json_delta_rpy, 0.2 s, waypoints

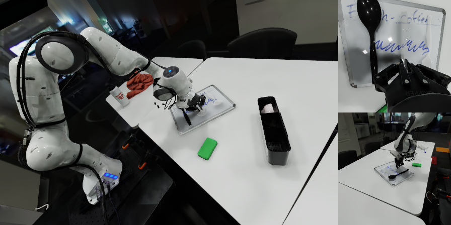R 596 -144 38, 25 7 -97, 85 -50 18, 12. Camera 217 -627 620, 29 72 -63, 65 -63 -42

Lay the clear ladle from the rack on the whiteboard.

{"arm": {"position": {"x": 2.8, "y": 0.0, "z": -8.0}, "rotation": {"roll": -0.1, "pitch": -1.4, "yaw": -1.4}, "grip": 0.00}}
